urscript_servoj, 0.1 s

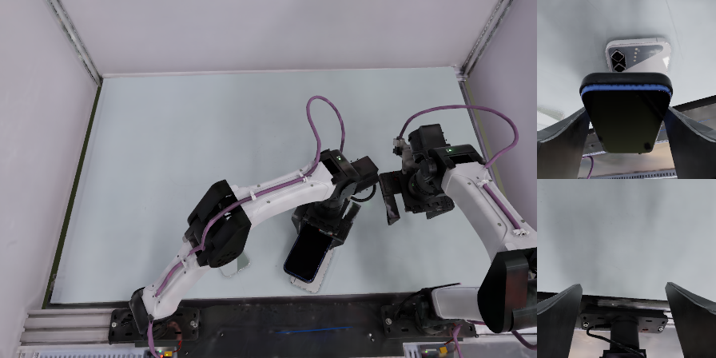R joints 6 77 58 -60 -1 -2, 218 -279 113, 18 3 -98, 15 -99 0, 88. L joints -62 133 118 -76 -1 -32, 187 -67 72, 1 1 -100, -48 -88 -2, 75. Camera -158 31 972, 48 1 -87, -1 -100 -2
servoj([0.1112, 1.3360, 1.0038, -1.0516, -0.0091, -0.0283]) # right
rq_move(0) # right
servoj([-1.0773, 2.3243, 2.0609, -1.3273, -0.0125, -0.5648]) # left
rq_move(38) # left

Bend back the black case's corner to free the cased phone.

servoj([-1.0825, 2.3537, 2.0913, -1.3508, -0.0054, -0.5526]) # left
rq_move(88) # left
